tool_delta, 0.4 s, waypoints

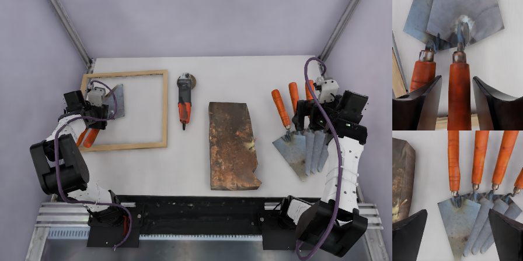R 356 752 443, -14 62 77, 98 1 17, 88. L -431 898 522, -2 79 62, 98 14 -15, 46. Camera 964, -3 88 47, 100 3 0

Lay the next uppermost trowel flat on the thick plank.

R500500500499500500499 L494503509500496501499
